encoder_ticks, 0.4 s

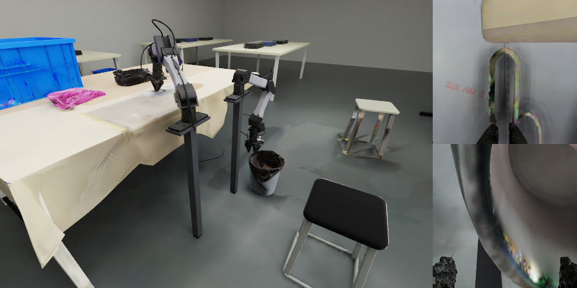R joints -104 201 80 26 4 4, -55 -388 298, -6 12 -99, -95 29 9, 60. L joints -31 150 135 -60 -7 -22, 492 -44 765, 28 -2 -96, -14 -99 -2, 10. Camera -564 879 1143, 47 -73 -50, -84 -54 0
869,4336,2960,2339,2097,2091,60,1691,3760,3588,1363,1965,1793,10

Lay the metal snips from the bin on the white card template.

869,4040,2707,2354,2087,2090,60,1692,3742,3593,1396,1944,1780,2
